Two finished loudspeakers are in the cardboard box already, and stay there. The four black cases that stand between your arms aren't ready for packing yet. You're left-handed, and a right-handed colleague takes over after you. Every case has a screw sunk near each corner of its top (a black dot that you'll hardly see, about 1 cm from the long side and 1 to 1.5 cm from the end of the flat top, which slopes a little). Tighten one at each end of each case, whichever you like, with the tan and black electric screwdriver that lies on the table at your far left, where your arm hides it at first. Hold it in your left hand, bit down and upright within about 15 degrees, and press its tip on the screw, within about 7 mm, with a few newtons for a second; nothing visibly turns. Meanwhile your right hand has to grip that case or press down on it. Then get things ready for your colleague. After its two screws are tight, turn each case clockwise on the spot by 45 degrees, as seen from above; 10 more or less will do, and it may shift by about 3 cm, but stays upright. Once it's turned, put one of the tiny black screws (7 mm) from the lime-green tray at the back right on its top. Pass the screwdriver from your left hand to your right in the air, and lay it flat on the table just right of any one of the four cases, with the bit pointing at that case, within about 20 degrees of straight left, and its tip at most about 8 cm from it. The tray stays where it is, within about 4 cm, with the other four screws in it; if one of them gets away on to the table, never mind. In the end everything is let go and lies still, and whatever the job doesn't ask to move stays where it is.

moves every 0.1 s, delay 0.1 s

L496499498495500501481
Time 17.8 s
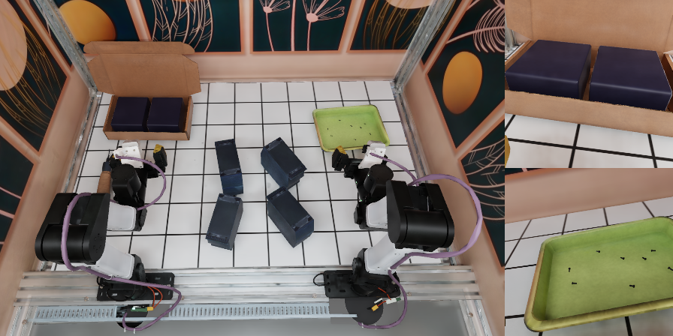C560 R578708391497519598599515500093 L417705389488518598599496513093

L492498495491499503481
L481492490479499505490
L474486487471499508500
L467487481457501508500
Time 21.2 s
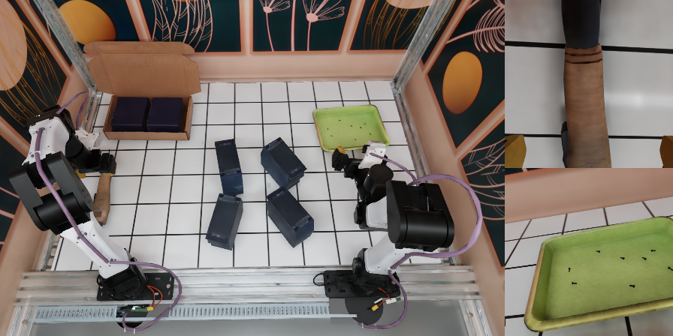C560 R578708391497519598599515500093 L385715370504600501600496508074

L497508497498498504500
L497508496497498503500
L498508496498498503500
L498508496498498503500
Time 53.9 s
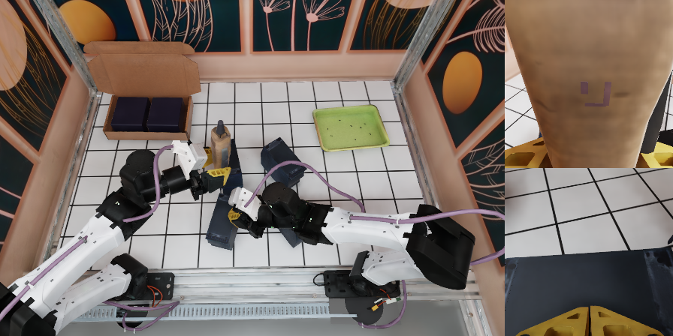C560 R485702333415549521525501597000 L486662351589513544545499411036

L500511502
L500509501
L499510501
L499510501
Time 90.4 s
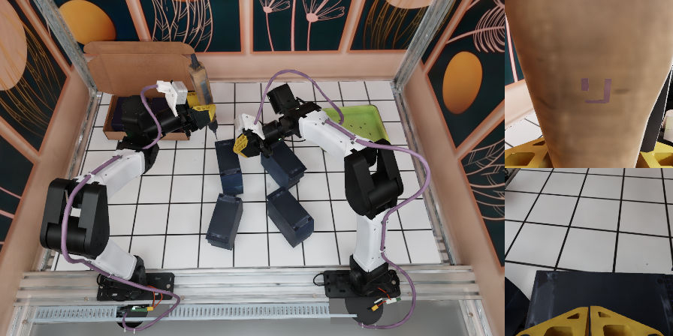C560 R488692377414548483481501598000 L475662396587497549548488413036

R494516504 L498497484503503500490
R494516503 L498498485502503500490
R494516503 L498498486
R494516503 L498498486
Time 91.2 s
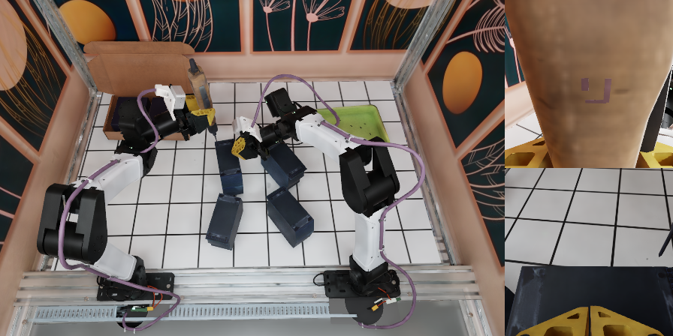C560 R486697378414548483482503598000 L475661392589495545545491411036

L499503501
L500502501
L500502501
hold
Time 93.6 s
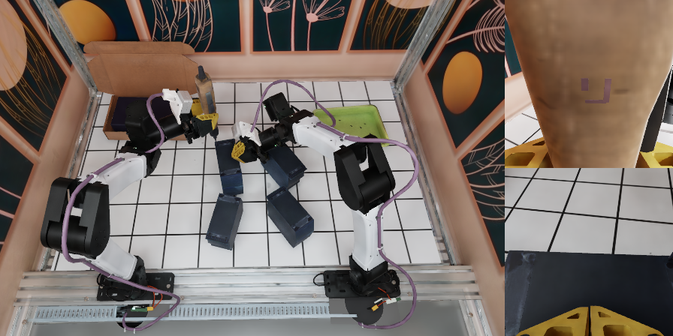C560 R486702378415549482480502598000 L477667394589501546546495411036

R500498500 L501496500
R499498500
R499498500
hold
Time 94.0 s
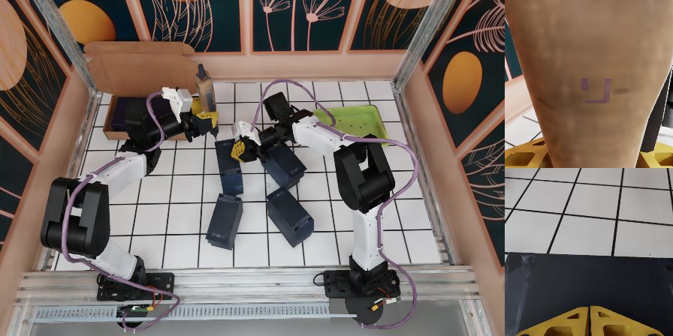C560 R486702379414548482480501598000 L477666394589500546546496411036

hold
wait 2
R503512499498502497500 L501503499
R507523498496503493500 L502506499
R508528497495504491500 L502515499496500501490
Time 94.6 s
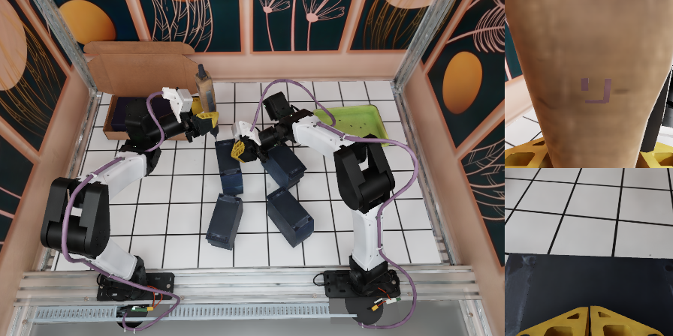C560 R486702379414548481480502598000 L477666394589500546546496411036

R510532496494504489500 L501524500492500502490
R510533496494504489500 L499529499490500502490
R511534497494504488500 L498533499487499503490
R512536496494504488500 L498533498487500503490
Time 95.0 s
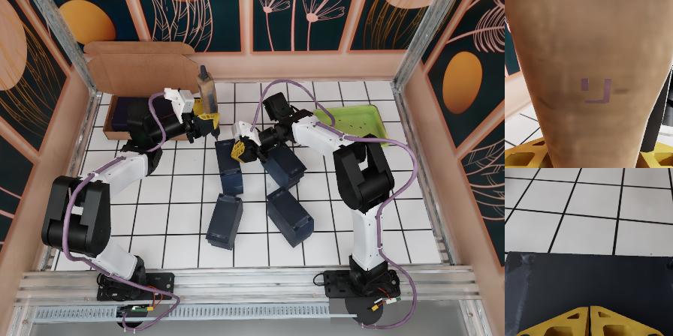C560 R486702379414548481480502598000 L478668394589501545545495411036

R512537496494505487500 L498535498487500503490
R513539495493505486500 L498537498486500503490
R513541495493505486500 L498538498485500503490
R514543495492505485500 L498540498484500503490
R515544494492505485500 L498542497484500503490
R514542494492505486500 L498540498485500503490
R513540494493505486500 L498538498485500503490
R512538495493504487500 L498536498486500503490
R512537495493504488500 L498534498487499503490
R511535496494504488500 L499533498488500503490
R511534496494504488500 L499531498488500502490
R508525497496503491500 L498520499493499502490
R505517498497502495500 L499510499497499501490
R502507499499501498500 L498500499500499500490
R500497500501500501500 L498491499502499500490
R500497499 L498482498
R500498500 L498473498
R500498499 L499469488
R500498499 L500466478503499500490
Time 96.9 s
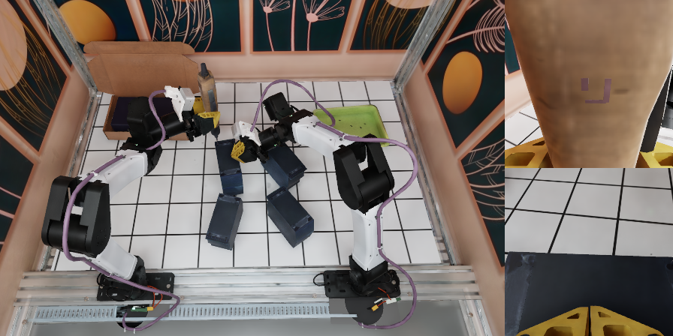C560 R486702379414548481480502598000 L478667395589502545546493411036

R500498499 L504471460504500499490
L509478448504500499490
L512492442
L513504445
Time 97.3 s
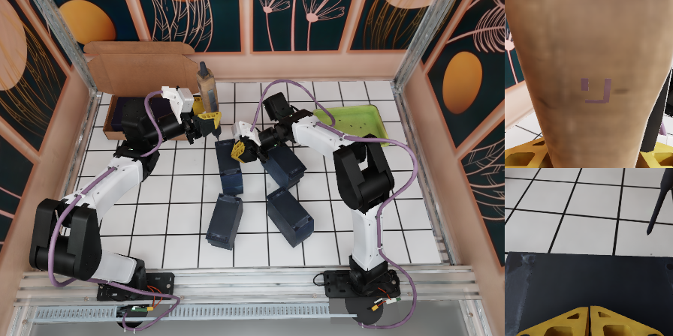C560 R486702379414548481480502598000 L481657384589499545545497411036

L508512461497498501490
L503516474497496501490
L497519487498495501490
L494521493498495501490
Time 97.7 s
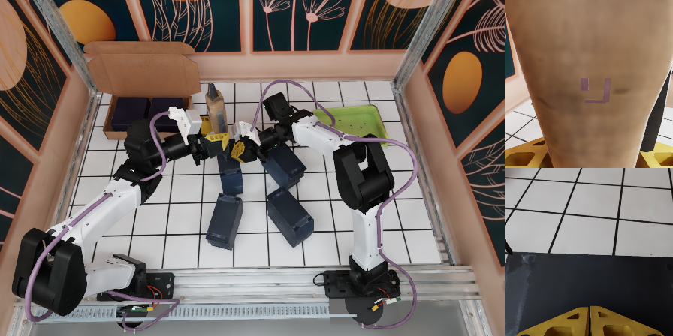C560 R486702379414548481480502598000 L486658371591500542542497409036

L494517495500496500490
L494510495502497500490
L495502494504498499490
L496496494505499498490
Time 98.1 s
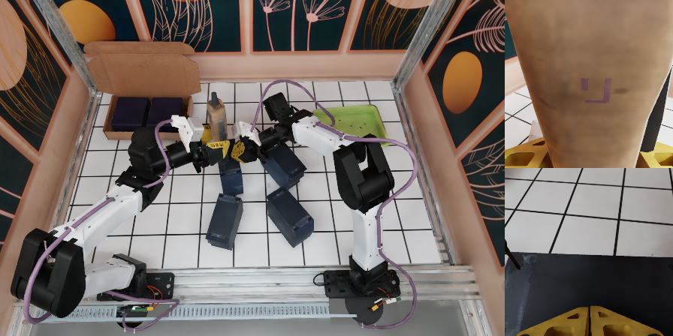C560 R486702378414548481480503598000 L485665371589504545545493411036

L496494494505500498490
L497494494505500498490
L497494494505500498490
L497494494505500498490
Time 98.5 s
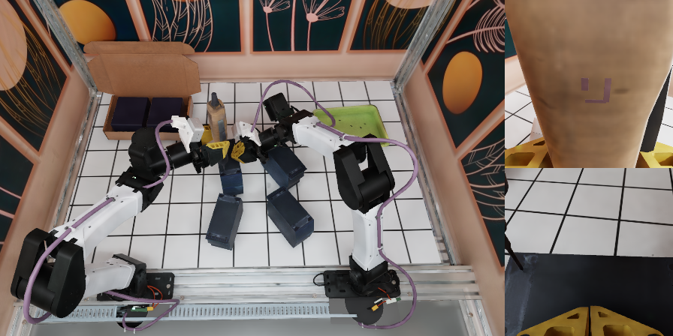C560 R486702378414548481480503598000 L485666371589504545546493411036

L497494494505500498490
L498494496504500499490
L498494498503500499490
L499496499
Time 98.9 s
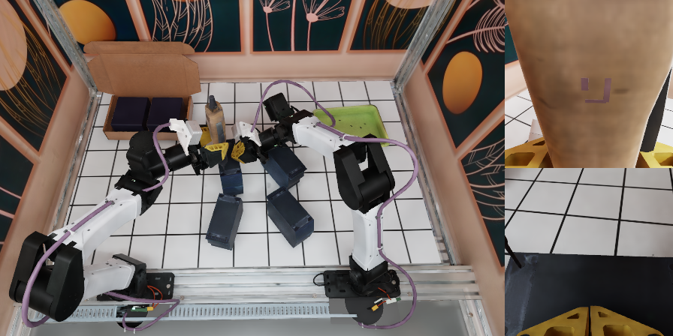C560 R486702378414548481480503598000 L484665369589502546546495411036

hold
hold
L500502500
L500502500
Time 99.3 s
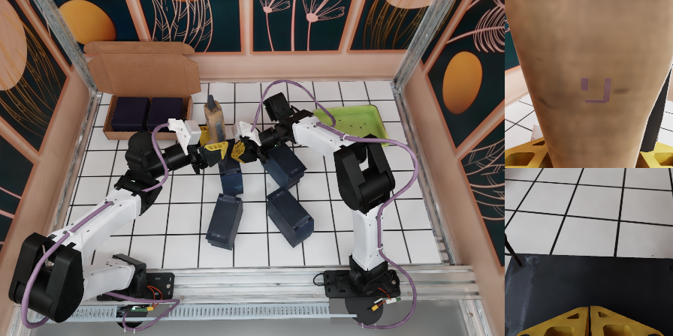C560 R486702378414548481480502598000 L484664369589500546546496411036

L500502500
L498502499
L497503498
L497503498
L498502499
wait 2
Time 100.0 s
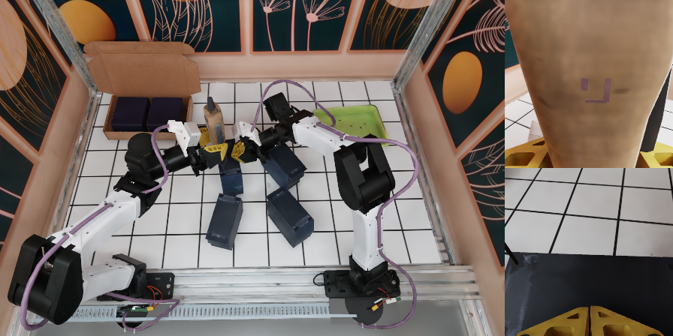C560 R486702378414548481480502598000 L484664368589500546546496411036

hold
hold
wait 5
R503512500498502496500 L500503500
R506524499496503492500 L499506500
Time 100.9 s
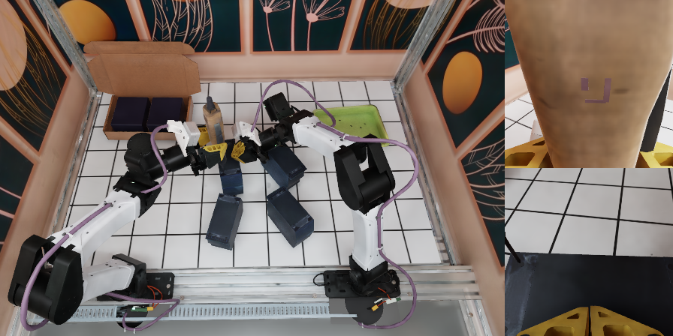C560 R486702378414548481480502598000 L483664368589500546546496411036

R508528498495503491500 L500515500496500502490
R510532497494503490500 L500523500492500503490
R510534497494503489500 L501528500490500504490
R510535496493503489500 L500535500487500505490
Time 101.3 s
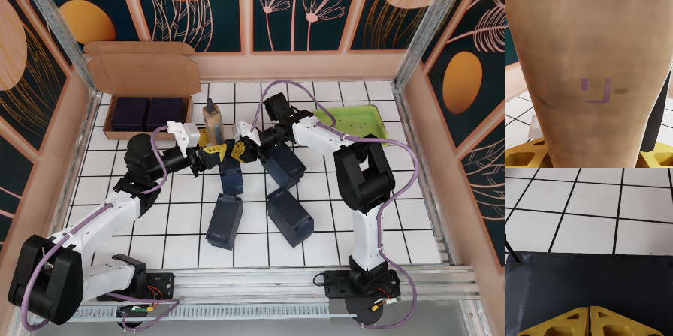C560 R486702378414549482480502598000 L483665368589501546546496411036

R510536496493503488500 L500536500486500505490
R511538495493504488500 L500538500485500506490
R512540495493504487500 L500540500484500506490
R512542495492504486500 L500542500484500506490
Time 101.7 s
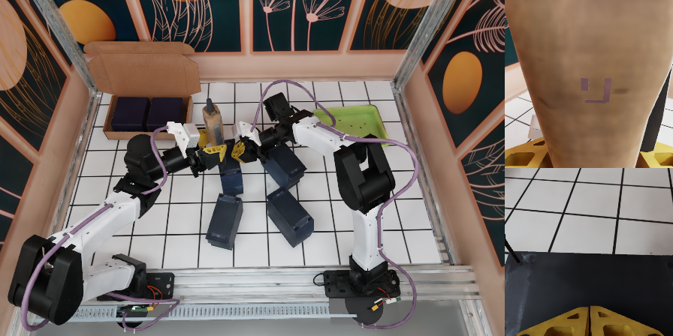C560 R486702378414548482480502598000 L483665368589501546546496411036

R513543495492504486500 L500544500483500507490
R514545494491504485500 L500546499482500507490
R513543495492504486500 L500544500483500507490
R512541495492504486500 L500542500484500506490
R511539495492504487500 L500540500484500506490
R511538495493503488500 L500538500485500506490
R511536496493503488500 L500536501486500506490
R510534496494503489500 L501534501487500505490
R507526497495502492500 L501523501491500503490
R504517498497501495500 L501511501496500502490
R501503499499500498500 L501502501498500501490
R499489500500499501500 L501492501500500500490
R500481499 L501484502
R501473499500501501500 L501476502
R505462493501505505500 L502470502500505500490
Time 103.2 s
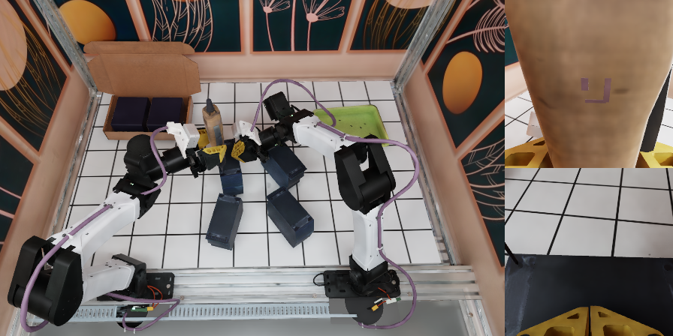C560 R486701379414548482481502598000 L483665368589501546546496411036

R510454488500509508500 L503467503501509500490
R517447481500516513500 L503474502501515500490
R519442481501522518500 L505485501499519500490
R516434483502528522540 L507499501496520501490
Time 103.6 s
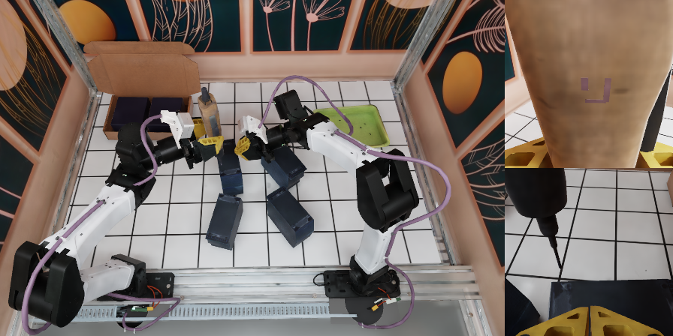C560 R489689373411544489487500599000 L482656368591498541541499409036

R510424489504531524540 L508505501495519501490
R500416494505532525540 L507501501496513501490
R492414494504531525540 L506495501498508500490
R488426498502528523531 L504492502499505499490
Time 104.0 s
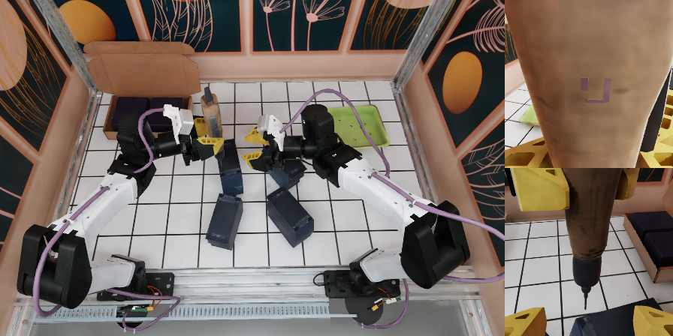C560 R494665363404523518517496598056 L483657367597500524524497403036

R490440504500526519513 L503495505498503499490
R493463512498522514500 L503497506
R495474516498517510500 L503498508
R498479516501513507500 L502499508497500500490
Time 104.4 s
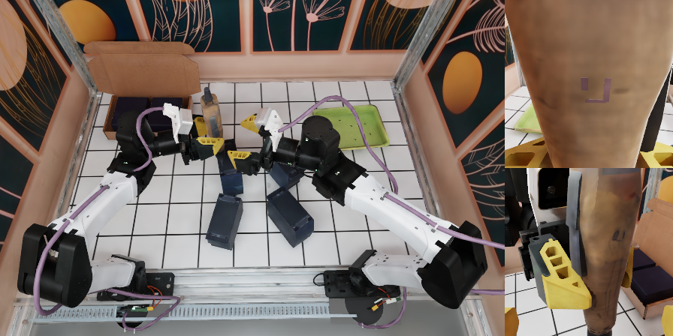C560 R490650359407509535535500594078 L484656367598499521521498402036

R499480513503509506500 L502500505
R498481509504506506500 L501501503
R497481507504504505500 L500502501
R497481506504503505500 L500502501
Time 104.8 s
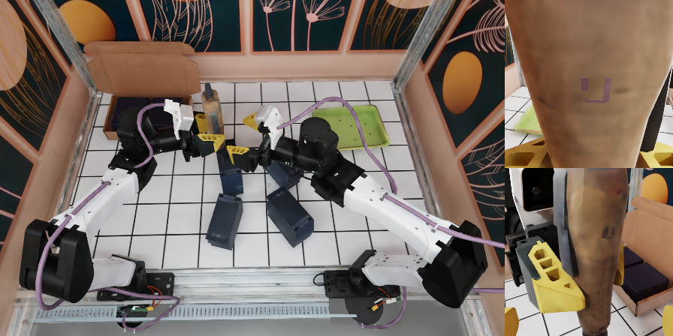C560 R491649361410508542542503591078 L484655368598499521521497402036

R496482505505502505500 L500502501
R497484504504502504500 L500502501
R497492504503501503500 L500502501
R497499504 L500502501
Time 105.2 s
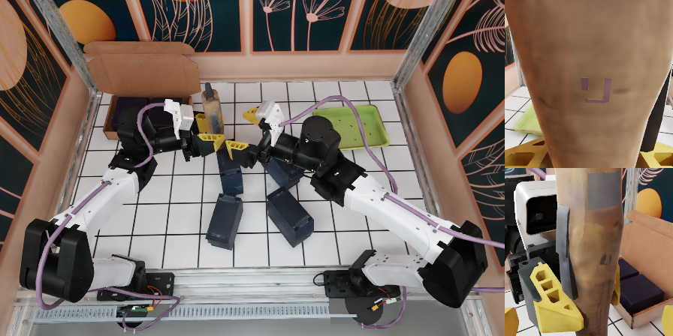C560 R491644362410503544544501590078 L484655368598499521521497402036

R498504503
R498505502
R500504500
R500503500
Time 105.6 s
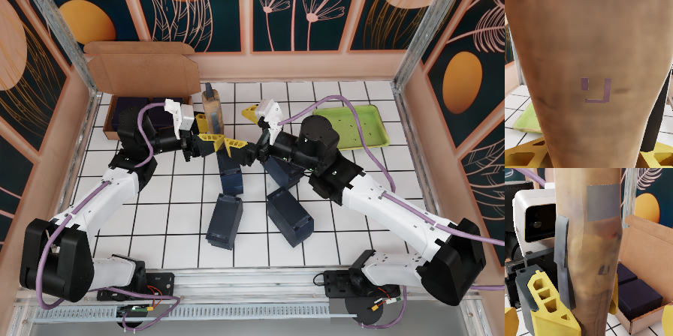C560 R490644363410501544544500590078 L484655368598499521521496402036

R500503500
R500503500
R500503500
R500503500
R500503500
R500503500
R500502500
R500502500
R500502500
R500502500
R500502500
R500502500
R497502501
R495502503
R488501506
R483498508
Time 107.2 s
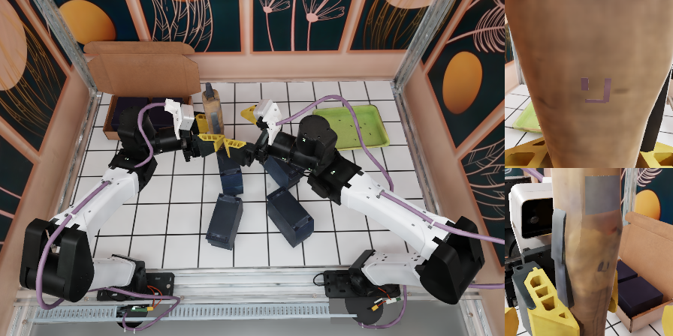C560 R489646363410503544544501590078 L484655368598500521521496402036

R476492510
R474485512503501503500
R476481512503501503500
R478485511503501503500 L502500498
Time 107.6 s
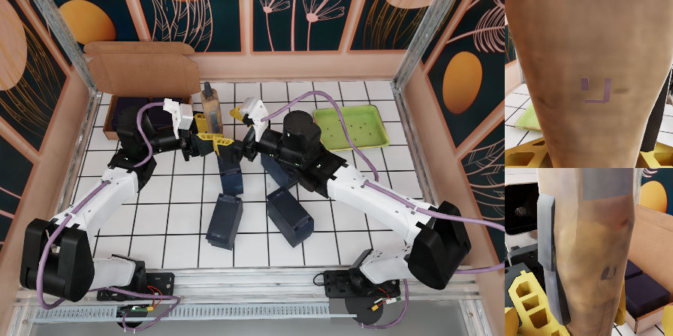C560 R482648367410505543543502590078 L483656369598500522522495402036

R485489508502502502500 L502499498
R490492505 L502499498
R494494503 L502499498
R496495502 L501499498
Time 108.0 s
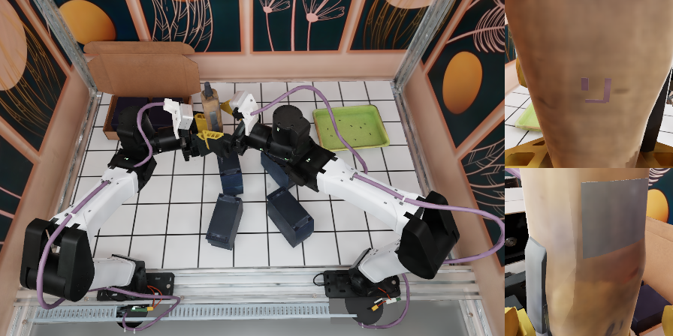C560 R477646369410503543543501590078 L483656369598500522521495402036

R497496502501501500460 L501499498
R497496501501501500460
R497496501501501500460
R498496501501501500460
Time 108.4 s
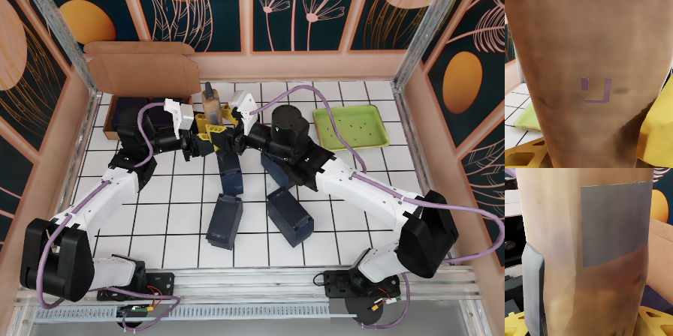C560 R477646369410503543543502590044 L484656369598500521521495402036

R498496501501501500460
R499496501501501500460
R499496501
R499496501
R499496501
R499496501
R499496501
R499496501
R499496501
R499496501
R501483499504501504490 L499506501498499501490
R503470497507500507490 L498512503494499502490
R506457494510500510490 L497517504491498502540
R508445492513500513490 L496523505488498503540
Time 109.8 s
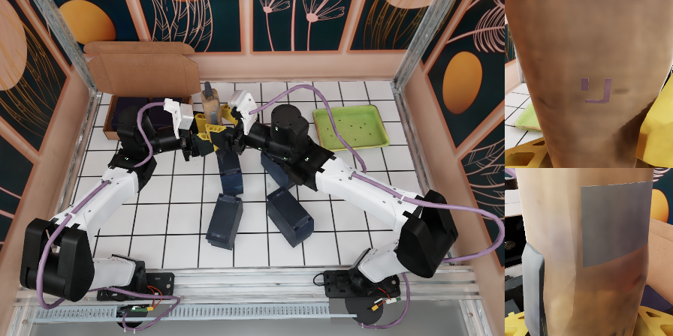C560 R477646369410503543543502590044 L484656369598500521521495402036

R508446492513500513490 L492523504489498503540
R508448492513499512490 L490523503488498503514
R515452495508502511490 L483522500488498502509
R522455499504504511490 L476522498488498502500
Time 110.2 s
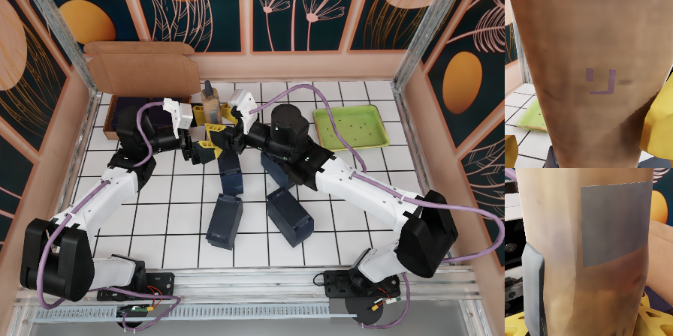C560 R477645369410503543544502590044 L483656370597500523523495403085

R539465507492511509490 L469523494487499501500
R556471513482517508490 L466525489484500501500
R578482521470526507490 L472534488474497501505
R591487525463533507490 L479542490465495501505
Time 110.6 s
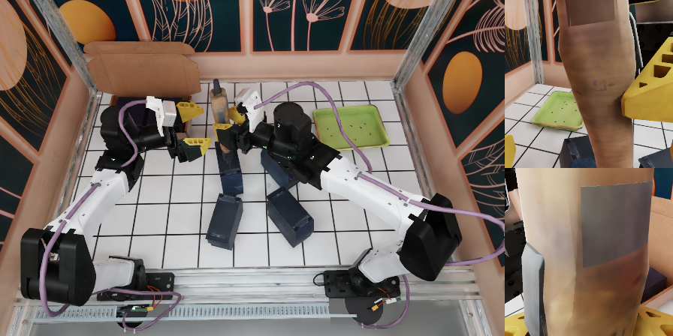C560 R484651373415515551553516583044 L474653370596499527527497404087

R597493523458538509490 L491557494448488502500
R597498519456541510490 L497569500436482504500
R596505511456544512490 L502579505426474510500
R595511506457546512490 L505583506422469516500
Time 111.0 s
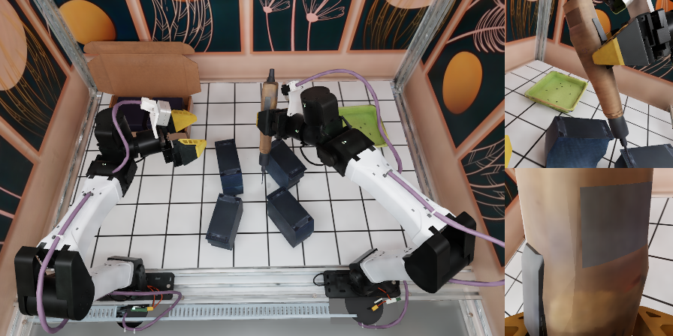C560 R512660384442547566580545539044 L472658370593508535535469412091

R593517500458549512490 L503582506424464525500
R591523498458551511490 L498590506424461533500
R589531494458553510490 L492599503428459544500
R588535489458554509490 L485602498432459552500
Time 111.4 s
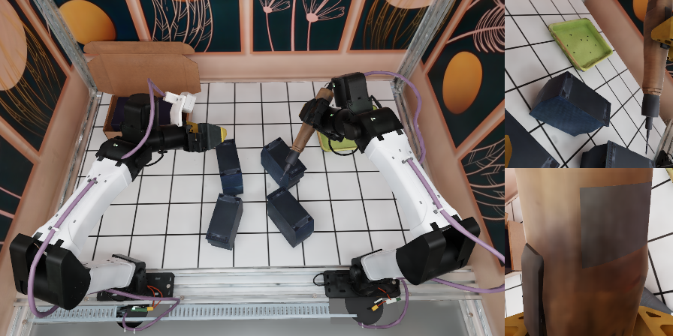C560 R542669387472575560581552472044 L480666376578545543562437453091

R587535481459556508490 L481595493444461558500
R584532475460557507490 L477586490454464562500
R575533471463554505490 L473575486465471558500
R566535468466550504490 L469564484473477553500
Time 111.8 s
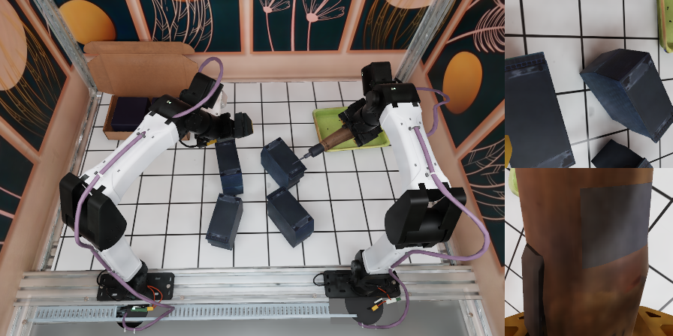C560 R570684387495595532545530416044 L489683383538586534592460499091

R548542468472539503490 L463551480480483541500
R534547471478530502490 L464538480485488531500
R517554476486519501490 L465529478487492523500
R508564481491511501490 L468525479487495518500
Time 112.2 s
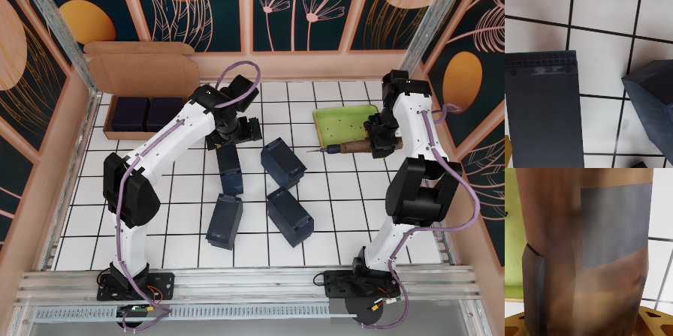C560 R586699383501600507509507401044 L489691385510595530598485515091

R503563489496507501490 L471527480487496516500
R504558497499505500490 L473528479486497516500
R504543501502504500490 L474528479486498515500
R504533501502503500490 L474528479486498515500
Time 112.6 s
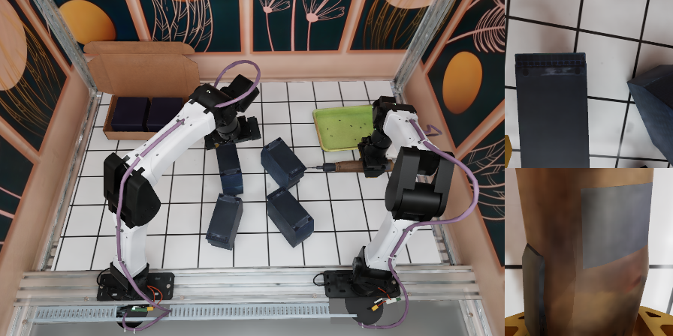C560 R587720379501600500504500400044 L488690385507595531598487518091

R503519498 L477526480487499513500
R503511495 L479521481488499511500
R502507490497503501490 L482515483491499509500
R502507485495503501490 L487509487493499506500
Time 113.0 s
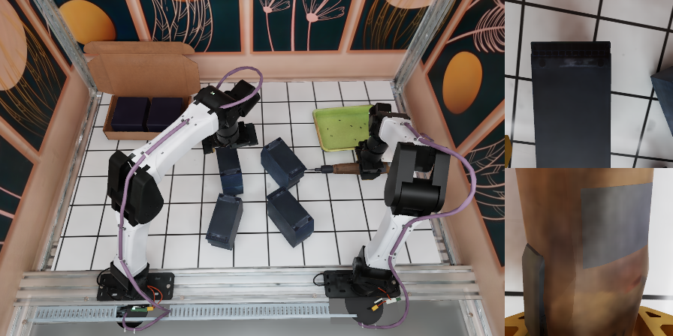C560 R587727382501600504503504400044 L485695382499597524598496519091

R501508480493503501527 L492505491495500504500
R501509478492502501527 L495502495497500502500
R501507479493502501525 L498501497
R501507478492502501500
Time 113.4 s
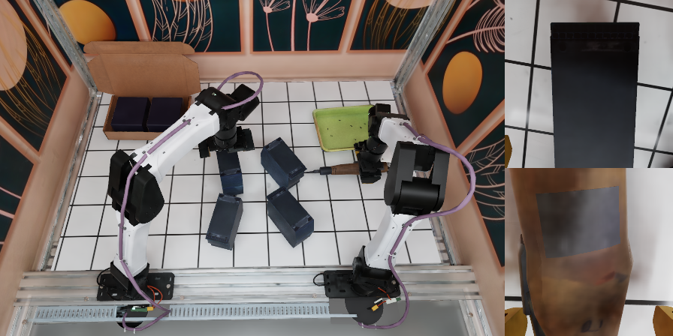C560 R587728383502600505503505400069 L482697379495598519598502519091

R501501477492502501500
R501495476491502501500
R499481476491501501500
R497467475491499501500
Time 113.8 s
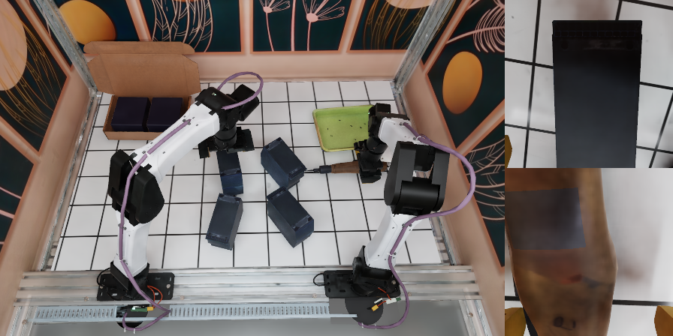C560 R587727383502600505503505400070 L482697379494598519598502519091

R487450471492491501522
R477439464491482501522
R459432455491467501512
R447432448490455500500
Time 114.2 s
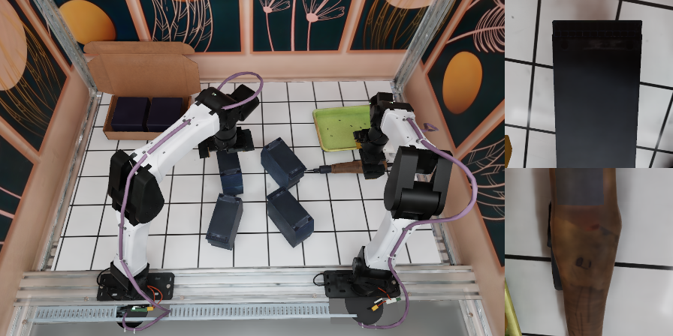C560 R584714384501600507512507401091 L482697379494598519598502519091

R441441438488445499500
R441448433487440498500
R443462428487435497500
R445472426487432497500
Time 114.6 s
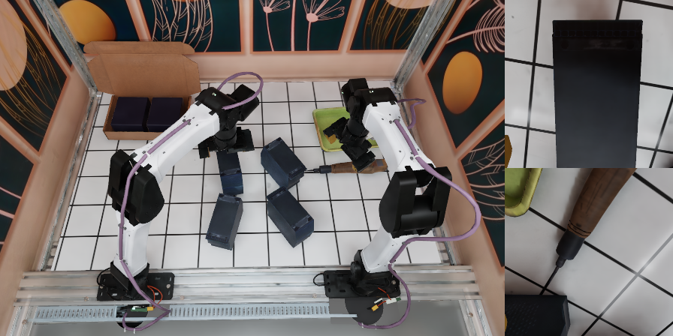C560 R562696376499600508562507422091 L482697379494598519598502519091

R448484422488429496500
R451491422490428496500
R457498423491428496500
R463504424491430495500
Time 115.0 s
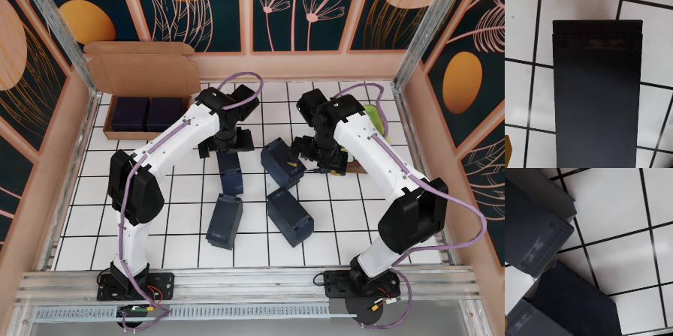C560 R539691360497600506599504484091 L482697379494598519598502519091

R475507435492440494500
R484509445493449494500
R498508461494466495500
R505507473496478496500
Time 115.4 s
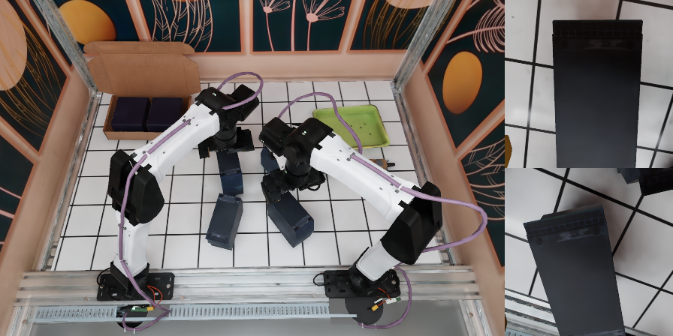C560 R524693344498600502590501544091 L482697379494598519598502519091

R511504482496489497500
R512502486497494497500
R513501487497496497500
R514500487497497497500
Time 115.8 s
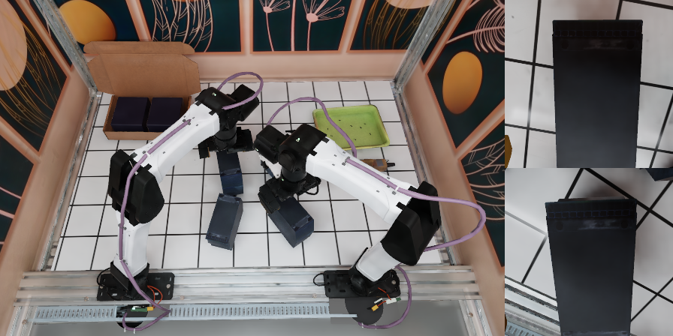C560 R523694342499600501584500555091 L482697379494598519598502519091

R514501487497497497500
R514500487497498497500
R513500488497498497500
R510499491497499498500
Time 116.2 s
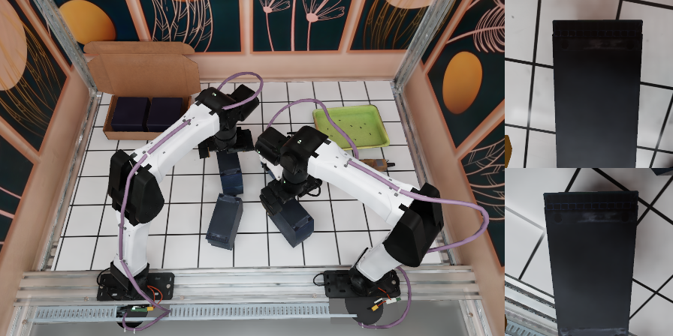C560 R524694341499600501583500556091 L482697379494598519598502519091

R508500492497500497500
R506501493497500497500
R504501495498500498500
R503501497
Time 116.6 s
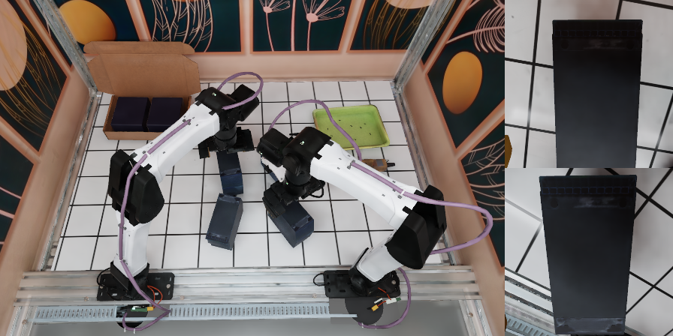C560 R526694339500600500582500557091 L482697379494598519598502519091

R501501499
hold
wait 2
R499504500 L500503500
R498508501 L501508500
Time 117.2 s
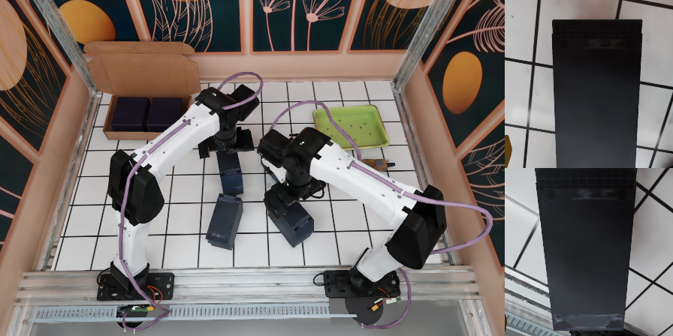C560 R527694338501600499582500557091 L482697379494598519598502519091

R497518502 L501516500
R494525504 L503522501
R491532506502500503500 L504525502
R488533509504500505500 L505525503503500498500
